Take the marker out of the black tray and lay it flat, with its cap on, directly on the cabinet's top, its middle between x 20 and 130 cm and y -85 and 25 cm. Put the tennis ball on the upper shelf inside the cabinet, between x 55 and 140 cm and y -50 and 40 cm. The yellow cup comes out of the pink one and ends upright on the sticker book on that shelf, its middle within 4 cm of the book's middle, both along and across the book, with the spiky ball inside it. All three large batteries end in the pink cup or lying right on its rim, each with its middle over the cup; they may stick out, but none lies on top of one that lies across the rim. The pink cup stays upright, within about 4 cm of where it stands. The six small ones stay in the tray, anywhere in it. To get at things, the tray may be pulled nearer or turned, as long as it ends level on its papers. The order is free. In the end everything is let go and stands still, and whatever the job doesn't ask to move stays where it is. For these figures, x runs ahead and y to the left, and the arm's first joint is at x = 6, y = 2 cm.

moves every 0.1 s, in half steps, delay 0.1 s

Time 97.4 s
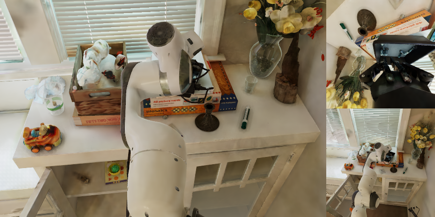C545 R521652448525577558405509529020e500635294

R505520524
R500516517
R499516513
R500518511
R501518508
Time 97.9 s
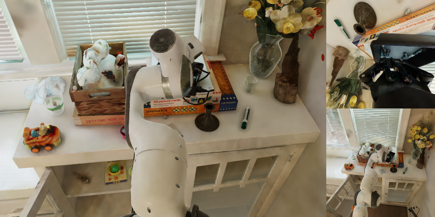C545 R522658452526577559405511529020e501640298

R500516506
R500516504
R498514501
R497516499
R497512497
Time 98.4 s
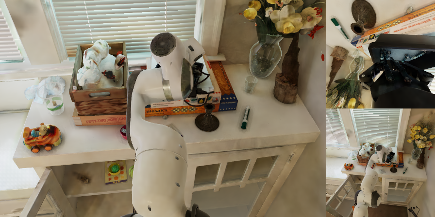C545 R523661453527576559405511529020e501641299

R496510495
R495506493
R495504493
R495504493
R495504493
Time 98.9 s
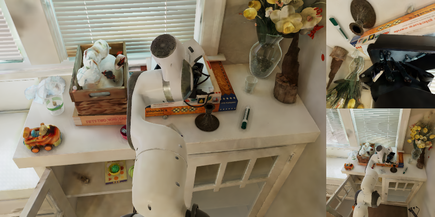C545 R523662454527576559405511529020e501641299

R495502493
R496498491
R496498491
R499498492
R500498494
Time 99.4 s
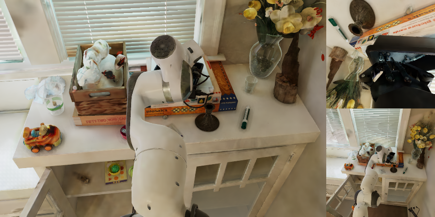C545 R522662454526576559405511528020e501641298

R503498497
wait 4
R497502503501500504500
R491502504503500507500
R487506505504500511500
R481508507506500515500
